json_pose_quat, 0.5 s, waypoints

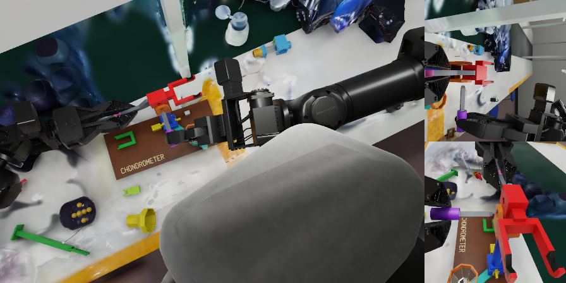R 308 76 223, 26 69 -68, 1 -70 -71, 18. L 402 144 235, 4 -97 -25, -100 -4 0, 8. Camera 145 34 873, 19 -7 -98, -34 -94 0
{"right": {"position": [0.308, 0.076, 0.223], "rotation": [0.382, -0.915, 0.048, -0.123], "gripper": 0.018}, "left": {"position": [0.402, 0.144, 0.235], "rotation": [0.424, 0.569, -0.548, 0.442], "gripper": 0.008}}

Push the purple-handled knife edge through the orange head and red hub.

{"right": {"position": [0.308, 0.076, 0.222], "rotation": [0.382, -0.915, 0.047, -0.123], "gripper": 0.000}, "left": {"position": [0.403, 0.144, 0.231], "rotation": [0.423, 0.569, -0.548, 0.443], "gripper": 0.000}}
